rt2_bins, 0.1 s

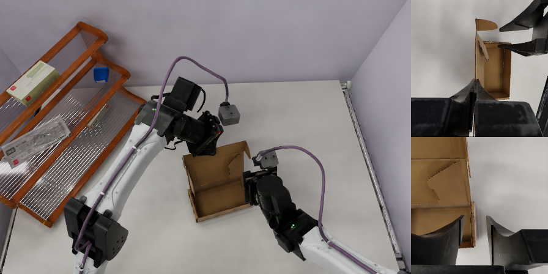R 344 -145 93, 84 16 -51, 20 -98 1, 40. L 402 -32 176, 2 -71 -71, -95 -24 21, 1. Camera 58 13 918, 46 -3 -89, -4 -100 1

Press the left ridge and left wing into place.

0 129 128 124 128 129 128 155 128 128 128 128 128 128 255
